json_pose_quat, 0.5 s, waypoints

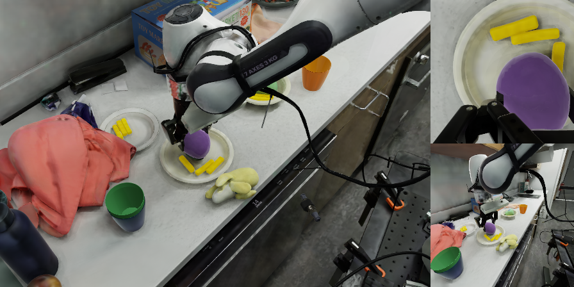R 633 91 47, -1 1 -100, 41 91 1, 63. Camera 247 611 802, 34 -55 -77, -86 -52 -1
{"arm": {"position": [0.633, 0.091, 0.047], "rotation": [0.004, -0.210, -0.978, -0.005], "gripper": 0.063}}

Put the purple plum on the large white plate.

{"arm": {"position": [0.627, 0.094, 0.036], "rotation": [0.003, -0.217, -0.976, 0.000], "gripper": 0.023}}
